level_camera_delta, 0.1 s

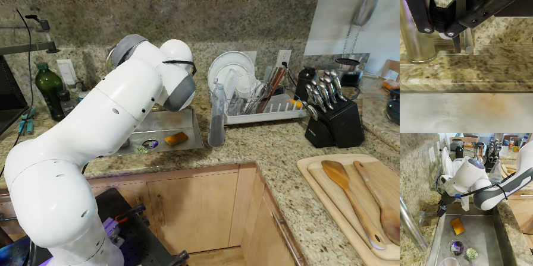R -177 523 1104, -8 81 58, 99 -1 15, 88. Camera 739, 0 57 82, 100 0 0

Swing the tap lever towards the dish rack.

R500507517498498501501
